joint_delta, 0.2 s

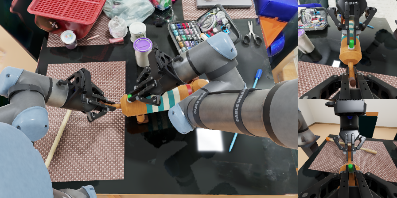R joints -54 -113 -126 -1 137 -51, 404 64 129, -15 80 -58, 98 19 0, 14. L joints -66 -87 -143 -52 47 107, 391 134 87, 14 -69 -71, -98 -19 0, 15. Camera 1 -7 854, 48 3 -88, 1 -100 -2

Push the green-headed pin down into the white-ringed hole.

R500500500499500500491 L500500500500500500489
